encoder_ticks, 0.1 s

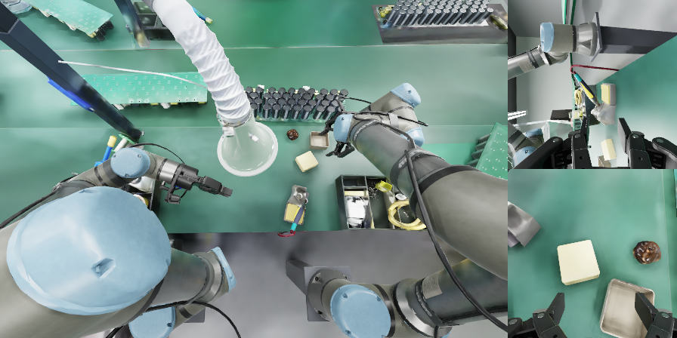R joints -93 -113 -109 -56 121 -109, 525 -275 67, -8 54 -84, 98 21 4, 87. L joints -59 -101 -127 -109 50 -105, 321 92 130, -30 -90 -31, 10 29 -95, 40. Camera 164 3 807, 34 0 -94, -1 -100 0
986,757,811,1407,3421,812,87,1380,893,604,808,2621,858,40

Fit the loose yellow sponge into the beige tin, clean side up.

1088,825,750,1418,3309,806,87,1380,893,604,808,2621,858,40
